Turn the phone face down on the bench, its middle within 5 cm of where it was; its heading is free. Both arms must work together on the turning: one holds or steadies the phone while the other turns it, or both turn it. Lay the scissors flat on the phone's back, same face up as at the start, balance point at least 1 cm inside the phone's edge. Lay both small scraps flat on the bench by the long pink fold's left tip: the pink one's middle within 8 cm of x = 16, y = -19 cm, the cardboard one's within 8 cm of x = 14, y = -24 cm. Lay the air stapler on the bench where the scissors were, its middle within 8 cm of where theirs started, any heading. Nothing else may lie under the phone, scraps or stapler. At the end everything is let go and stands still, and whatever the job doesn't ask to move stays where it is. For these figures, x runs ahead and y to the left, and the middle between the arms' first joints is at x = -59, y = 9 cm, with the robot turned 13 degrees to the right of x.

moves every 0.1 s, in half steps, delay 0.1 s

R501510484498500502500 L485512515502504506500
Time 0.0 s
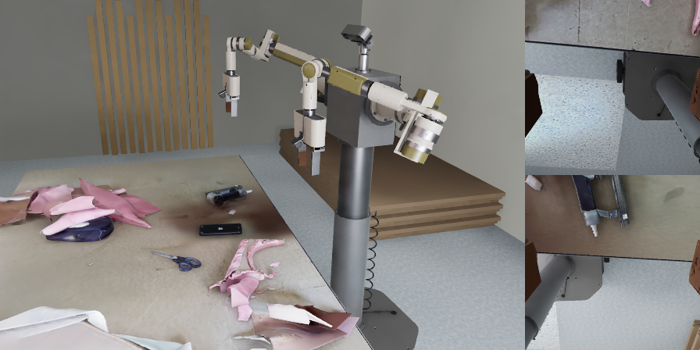C519 R465617784499600500470500595084 L535621606502600500466500594084

R499526468496500504500 L471522531502508510500
R501542444494502510500 L454538552503512516500
R501554426491502512500 L437552569505516524500
R504564414491500512500 L432558577505520526500
R504568408491502514500 L428562581505520526500
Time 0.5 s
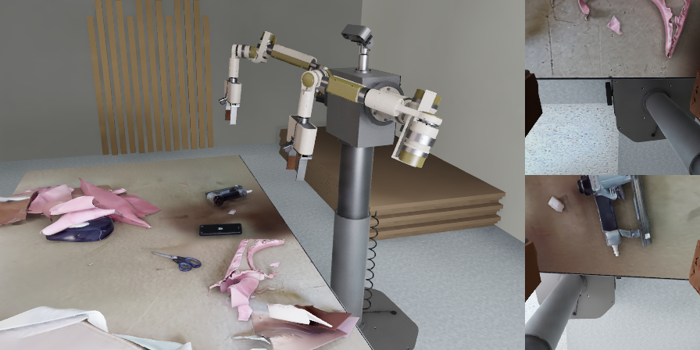C519 R464625770490599493472504596084 L523630617486599504475493597084

R504570406489502516500 L424562583505520524500
R504572406489500514500 L422562582505520522500
R506572406491500514500 L422562582505520524500
R506572406489502514500 L426564583505520524500
R506572406489500514500 L430566587505520526500
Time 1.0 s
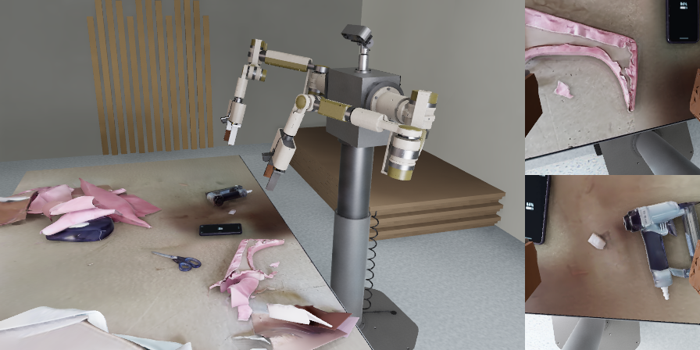C519 R464640747477596484474510596084 L504644636465593512493485599084

R506572406489500514500 L432568589505520530500
R508572404489502514500 L436568589505520530500
R508572406491502514500 L438568589507520528500
R510568418491500512500 L442564579505518524500
R511562432494500510500 L447562570503514522500
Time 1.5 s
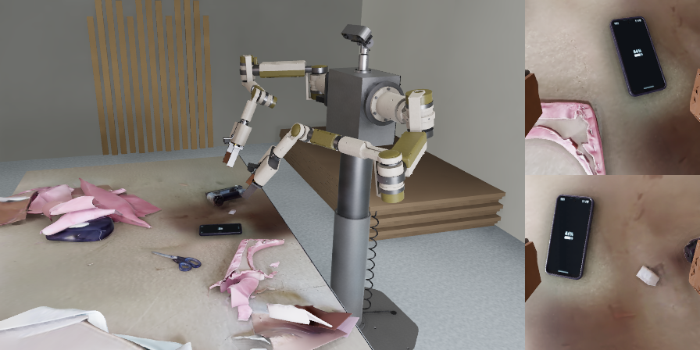C519 R464658720461588474475517595084 L483661660442578525517482597084

R508552456496500506500 L462552552503510516500
R507544470 L476546535502508508500
R503538488 L487536515
R504534498 L498530506
R504520502 L500516502
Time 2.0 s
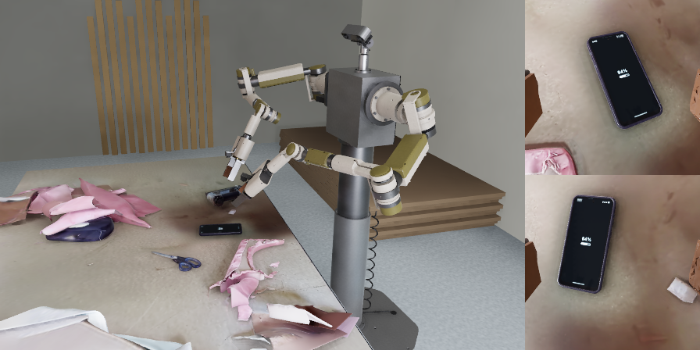C519 R464667710458586471474519595084 L475672669436571530525482595084

R504510502 L500506502
R504504500
R502504502
R502504500
R502506500
R502504502
hold
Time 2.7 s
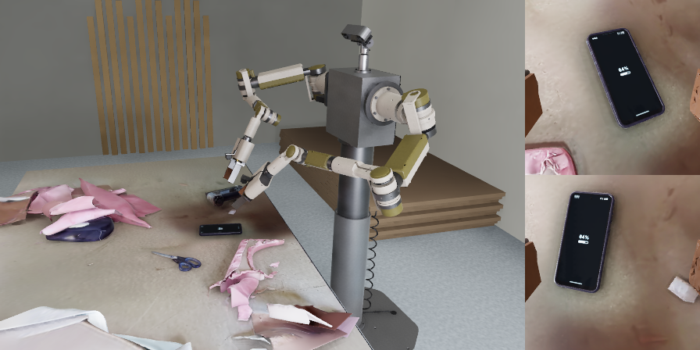C519 R465670711458586471474519595084 L475674669437571530525482595084

hold
hold
R494522496502504498488 L488516495498498502500
R486542491506506496488 L478534493496494506500
R481572485512510493471 L466560488494490510500
R473594481515514489474 L457578484489488512500
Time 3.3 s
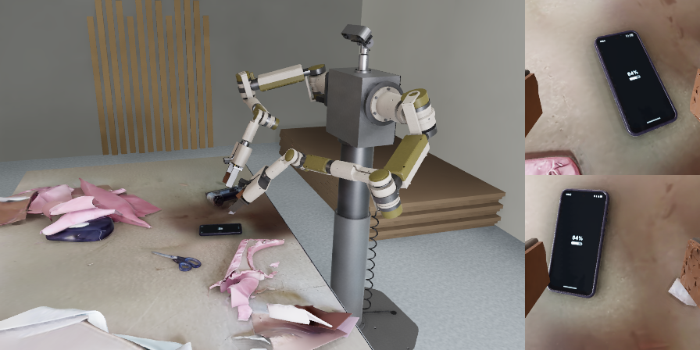C519 R462676710459588476478516596066 L472679668433569526523486596084

R473606477517514487465 L453588482487486511500
R473608477517514487472 L451592484489486512500
R477600477515514489473 L457586486491486512500
R479592479514512491481 L461580488492488510500
R489570481508508492487 L474566497494492506500
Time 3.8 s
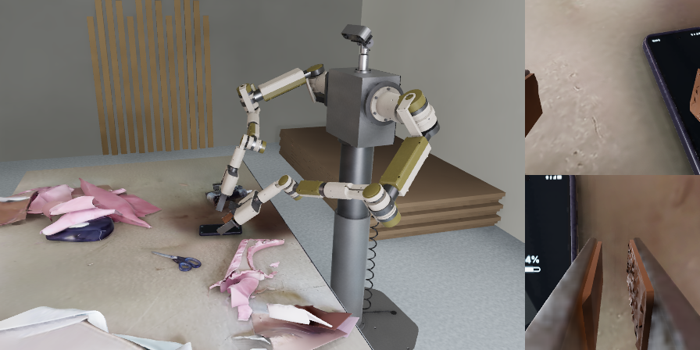C519 R454702705466594494492503600010 L459701662423563511512497599084

R497554484504504496493 L484552501496496504500
R500540490 L494538508
R504530492 L498528508
R502516496 L499514514
R502506500 L499504520
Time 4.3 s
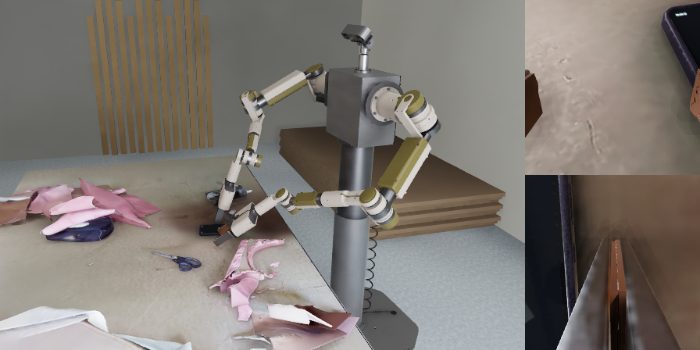C519 R453714702468595498495500600000 L456711663421561507509500600084

L499500522
L499500524
L497500522
L497500520
L499500516
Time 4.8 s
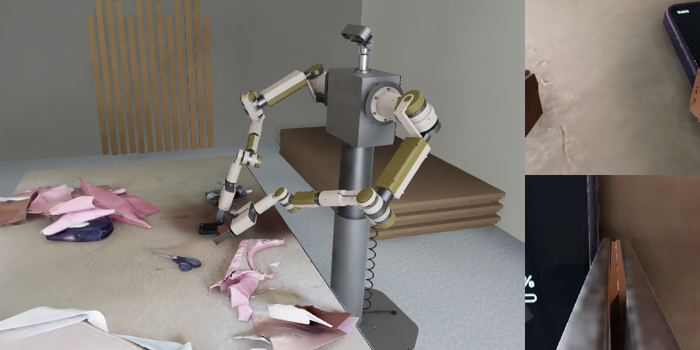C519 R452714702468595498494500600000 L455712667421561506508501600084

L499500516
R500494498496500500500 L501500512
R500488498492500500500 L502500508
R498484500484500497500 L502500506
R500480498476500497500 L502498506
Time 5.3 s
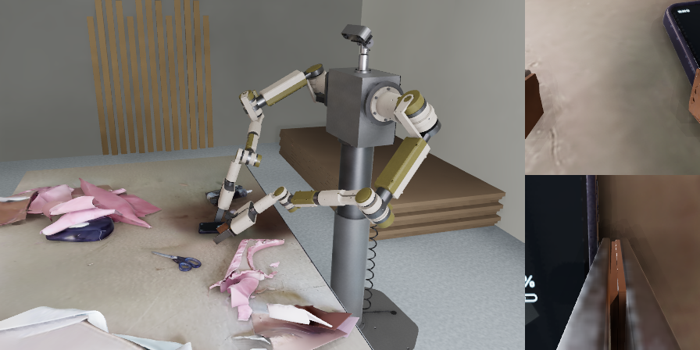C519 R452714703469595497495502600000 L455712668421561505507501600083

R498474498470502499500 L502498504
R498472496468502499500 L500500504
R498472494468500497500
R500474492466500496500 L502498506
R500476490466500496500 L502498504
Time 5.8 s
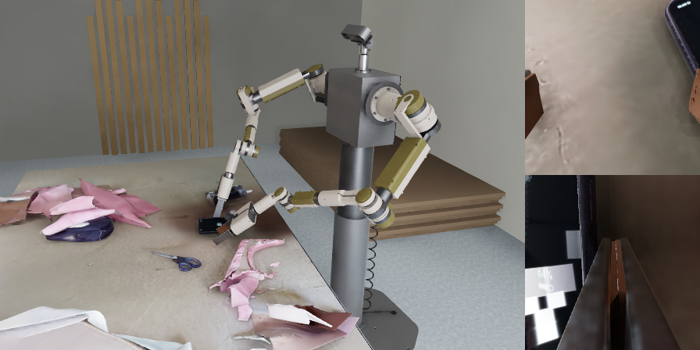C519 R452707701471590469495531595000 L455712667421561505507502600083

R502478490468500497500 L502498504
R500480490468502497500 L498500502500506494500
R500482490468502497500 L494502500499512488500
R501486488468500497500 L490498498499514486500
R501486486468500499500 L490498496499514486500
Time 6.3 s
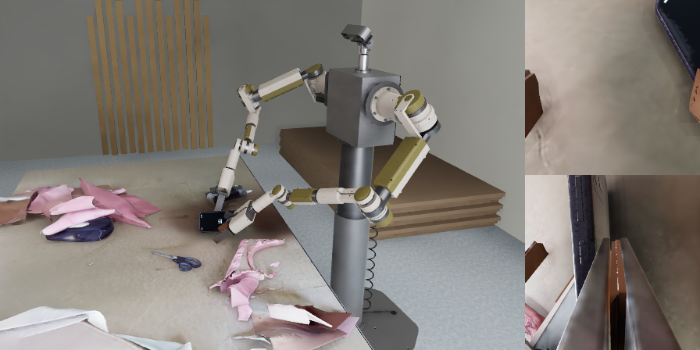C519 R453701696473578444496558582000 L455712670425565510514500599084

R501488484478500499500 L490498498497516486500
R503490484490500498500 L490498498497516486500
R503486478494500498500 L490496496497514484500
R503486474494500500500 L490496492495514484500
R503490472 L490496490495514484500
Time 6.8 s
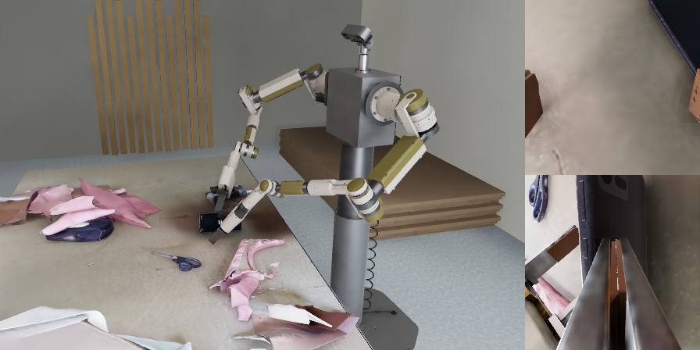C519 R454697690475567430497572570000 L453713669439577519530500596084

R501492470 L493498488495514482500
R501494482 L494496494496506490500
R502496494 L496496500
hold
hold
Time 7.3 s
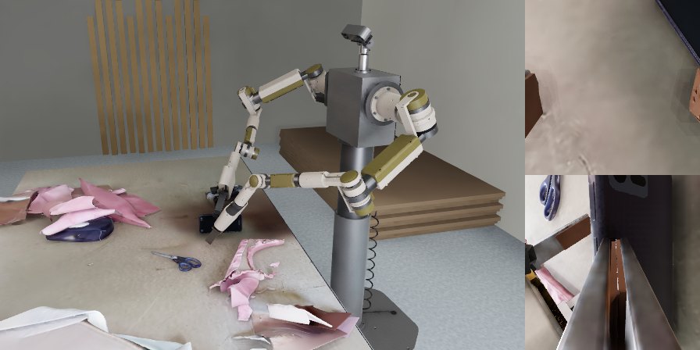C519 R455695685475566429497572569000 L452712667447583520537501593084

hold
R501498486 L498500496498504494500
R501498474 L496500494495510488500
R503498468 L494498496495508488500
R503498468 L494498500496506492500
R503498474 L496498500
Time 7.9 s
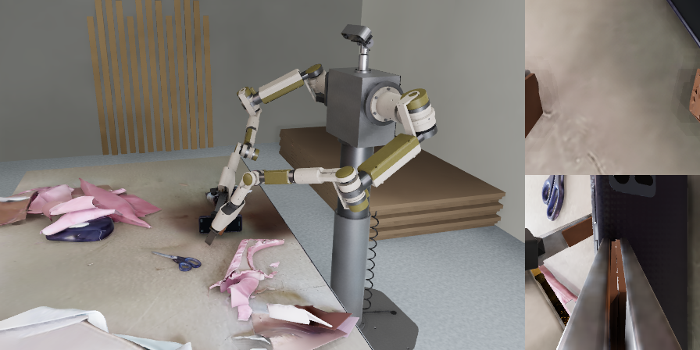C519 R455695681475566429497572569000 L451713666455587520541500591084

R503498482
R499506516506500500500
R496512546514500501500
R494532550520500503500
R496548542522500503500
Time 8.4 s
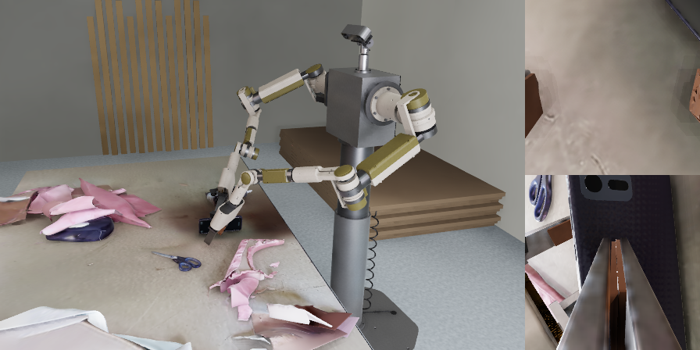C519 R454697684474571434497567574000 L451713666456587520543501590084

R499560524520500501500
R500566510516500501500
R504554500510500500500 L500500494
R504540494 L501502486
R502520502 L501502480
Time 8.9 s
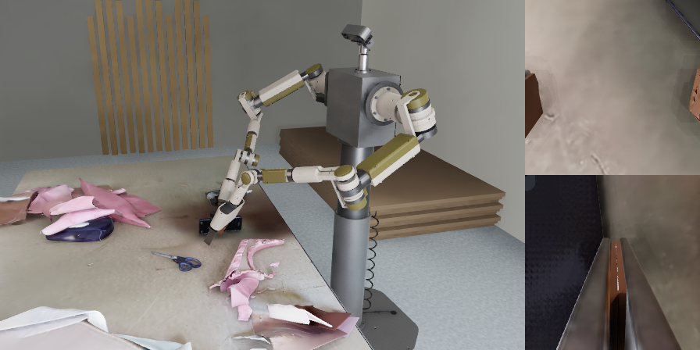C519 R454711688473579445496556583000 L451713665456587520542500591084

R501506512 L503504478
R499500522 L503502482
R499500528 L501502488
R497502530 L500502494
R497502530 L500500496
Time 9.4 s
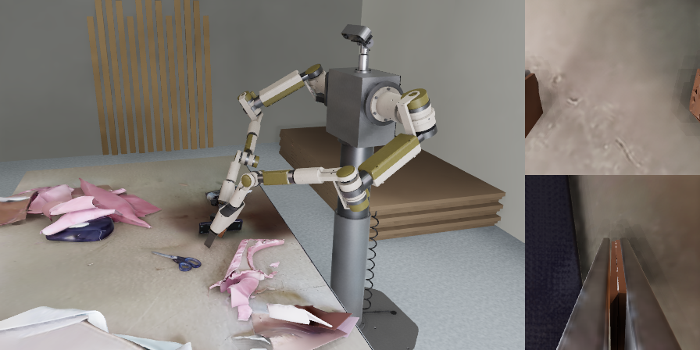C519 R453713693473579445496556583000 L452713661456587520542500591084

R497500526
R497500524 L500500498
R497500520 L500500494
R497500516 L500502490
R500500508 L500502492
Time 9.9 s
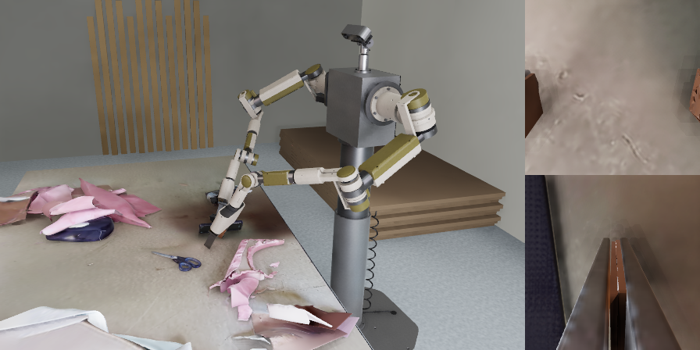C519 R453713699473579445496556583000 L452713660456588520542500591084

hold
hold
hold
hold
hold
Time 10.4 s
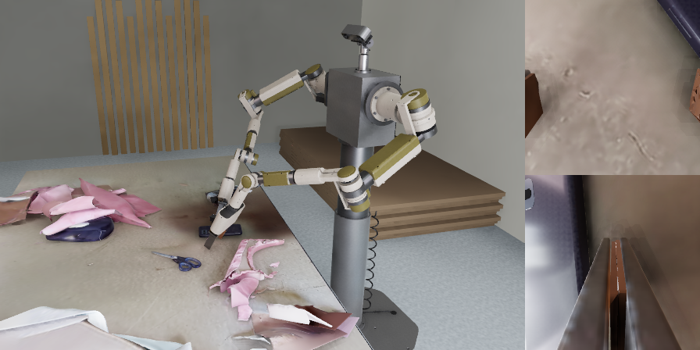C519 R452713699473579445496556583000 L452713659456587520542501591084

hold
R500488502 L501488482
R500476506 L504478462
R499458512500498502514 L502452448
R499448518500496502505 L505432442
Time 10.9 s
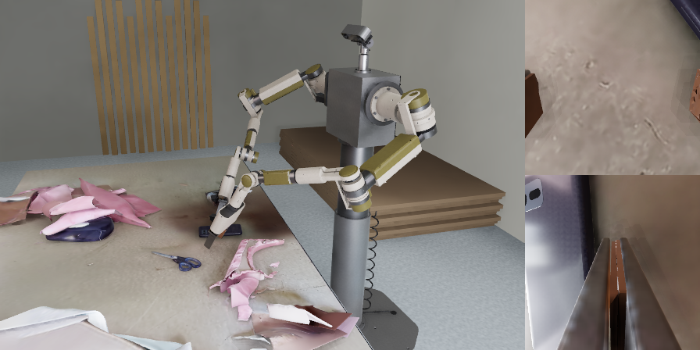C519 R453710700474579445496556583004 L452710655456587520542500591084

R505448532506484508500 L514424447500488504500
R512450543511472517500 L526426453498478506500
R518464549513466519513 L552454468493460512495
R520478551513462521513 L569478477491444516495
R520482551513460521512 L583498488491440518492
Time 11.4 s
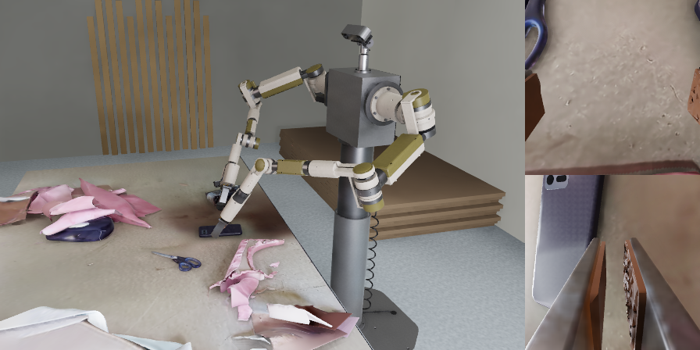C519 R457699710476581446470547583012 L460694643447585506519505598081

R522484551515460523508 L583502490491436520493
R522484551515462523510 L584506494491436520492
R524484551515460521508 L586506498491436520494
R522484551513460521510 L586506502491438518492
R522482551513460521508 L586506502493438518494
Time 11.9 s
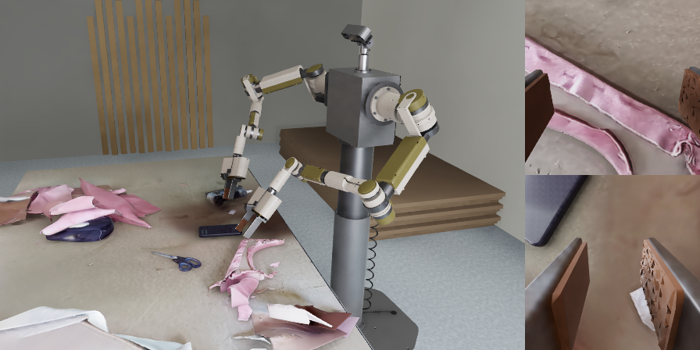C519 R463695722479583449435528571028 L480694638442574466461511592070

R522486551515462521510 L586508500493434518492
R520486549515462521508 L586508500491434518494
R516492541511468519507 L584508498491436518492
R513498533509474514505 L582508498491436518494
R507508518506484508500 L562512493493450514494
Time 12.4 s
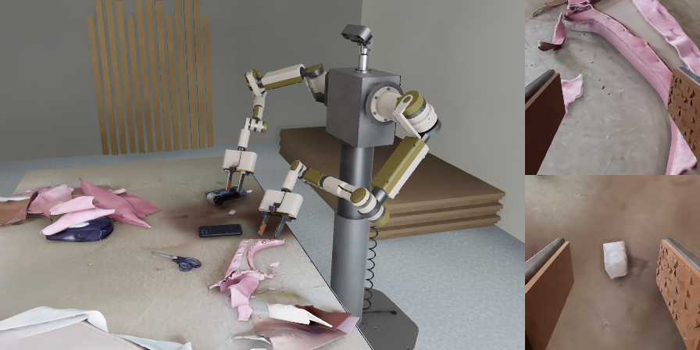C519 R468691735480586453410503543047 L506695635467559427411505545057

R502514504502492504500 L545516490496464510500
R500518498 L521516483498482506500
R500518496 L501516482
R500510496 L499510488
L500502496
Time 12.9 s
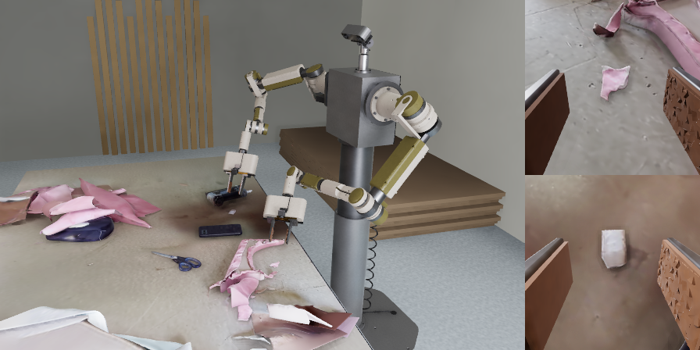C519 R469695736481586453407500538048 L513699632480556419403499524053

hold
hold
R496518494 L495512482
R493538486 L490524465
R493558478500496500500 L485536445500502500500
R491572472500494500500 L481542435
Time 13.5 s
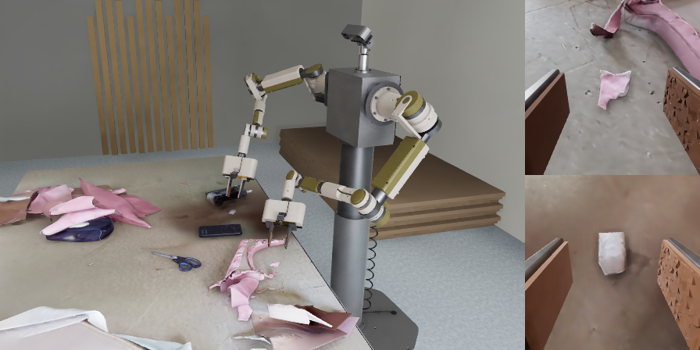C519 R468700733481586453407500537048 L511702627479556420403499525053

R493564474 L489538445498502498500
R495550476502498498500 L494534464
R499534486 L497528480
R500522492 L500520490
R500510498500500500460 L500510498500500500460
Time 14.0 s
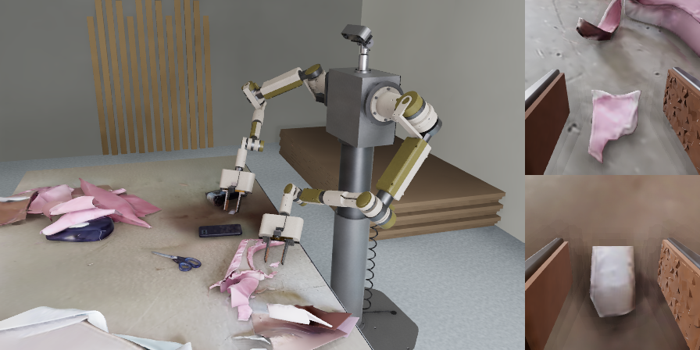C519 R466713728482587453406500535048 L509711617478556420403500526053

R502502498500500500460 L500504500500500500460
R500500500500500500471 L500500500500500500468
R500500500500500500476 L500500500500500500473
R504514506502500498476 L500500500500500500473
R504506502500500498476 L500500500500500500473
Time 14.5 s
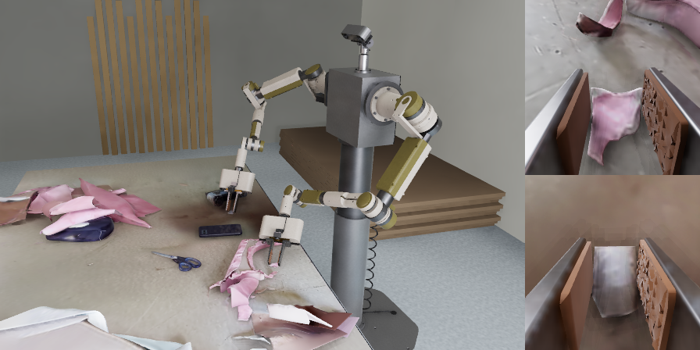C519 R466712728482586452406499535024 L509712617478556420403500526028

hold
hold
hold
R500486500 L500478500
R500472500 L498456502
R492458498 L486434509
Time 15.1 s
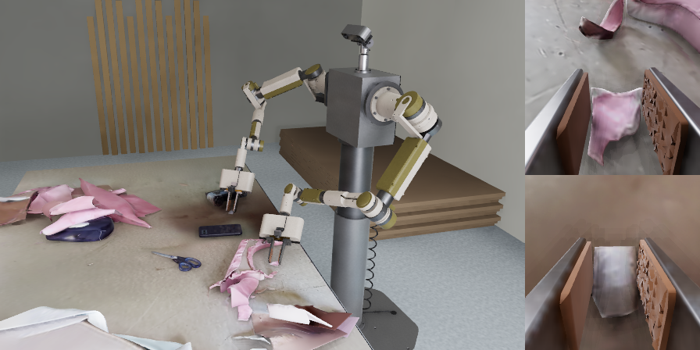C519 R466713728483586453406500535024 L509711617479556420403500526028

R484446493 L475420515500504500490
R464450488500506502490 L442438535500520502490
R449460484500512502490 L415462554500536502490
R431476473500522500490 L403482566500544500490
R417486468500530500490 L397494569500548502490
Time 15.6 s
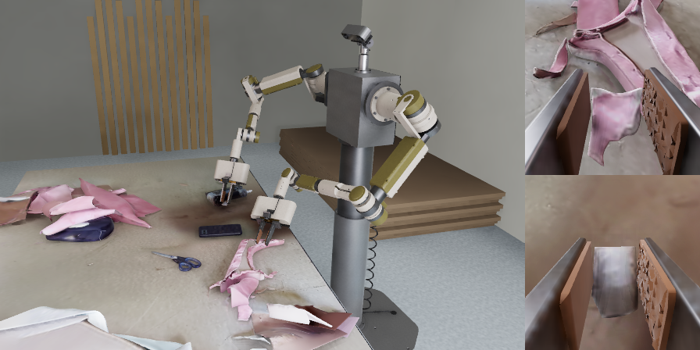C519 R458701726479587454409500542024 L495696626464556425410500544028

R412492464500530502490 L397498573500550502490
R410496464500530502490 L397498571500548500490
R410498464500532500490 L395498569500548500490
R412498464498532500490 L395498569500550502490
R412498464498532500490 L397498569498550502490
